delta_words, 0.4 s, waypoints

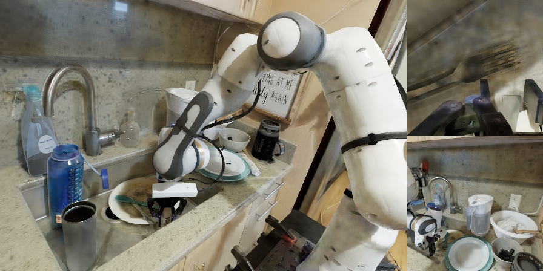R -29 611 595, 7 97 -22, -97 1 -24, 36. Camera 652, 7 40 91, 99 -17 0

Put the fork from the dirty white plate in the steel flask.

R left 7 down 8 away 3 tipaway 1 tipleft 1 close 1
